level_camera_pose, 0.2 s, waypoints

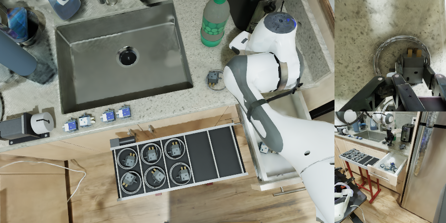R 227 824 330, 0 100 -1, -3 -1 -100, 36. Camera 850, -6 97 26, 100 6 0
R557706332500600499497499400036

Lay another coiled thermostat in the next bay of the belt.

R557706332500600499497499400000
